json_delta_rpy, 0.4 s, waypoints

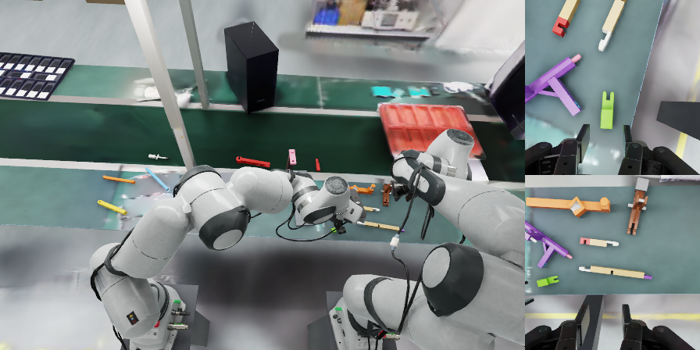R 373 -509 259, 0 0 -100, -1 -100 0, 39. L 333 -309 81, 4 -25 -97, -97 -23 2, 40. Camera -132 6 1185, 53 0 -85, 4 -100 2

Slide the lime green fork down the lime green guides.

{"right": {"position": {"x": -2.6, "y": 0.5, "z": 2.7}, "rotation": {"roll": 0.0, "pitch": -0.1, "yaw": 0.3}, "grip": 0.44}, "left": {"position": {"x": 3.3, "y": -9.6, "z": -8.9}, "rotation": {"roll": 0.1, "pitch": -1.5, "yaw": -1.0}, "grip": 0.45}}
